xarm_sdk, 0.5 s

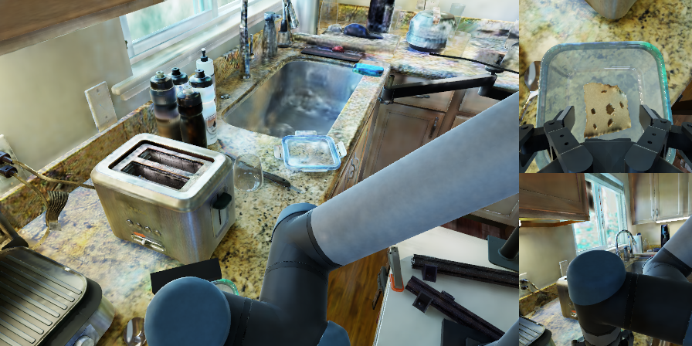R 486 167 73, 28 -32 -91, -74 -67 1, 75. Camera 279 372 628, 34 -70 -63, -90 -44 0
arm.set_servo_cartesian([486.4, 167.1, 72.7, 179.2, -25.1, -47.6])
arm.set_gripper_position(746)

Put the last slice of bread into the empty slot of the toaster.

arm.set_servo_cartesian([491.6, 161.7, 54.1, 178.1, -24.9, -48.2])
